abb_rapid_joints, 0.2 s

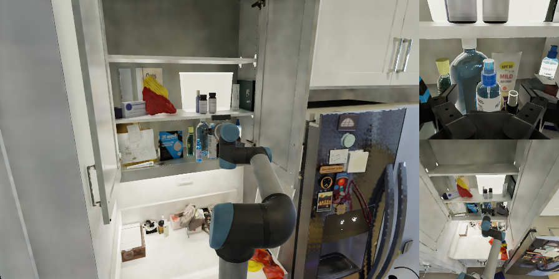R joints -199 -96 87 -159 -77 -3, 631 -19 707, 97 -10 -21, -11 -99 0, 85. Camera -471 379 992, 91 -31 -27, -32 -95 0
MoveAbsJ [-198.9,-95.7,86.8,-158.6,-77.5,-2.8], vmax, fine, tool0;
g_MoveTo 84.9;

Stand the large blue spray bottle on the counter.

MoveAbsJ [-198.8,-95.1,86.3,-158.7,-77.6,-2.7], vmax, fine, tool0;
g_MoveTo 50.0;
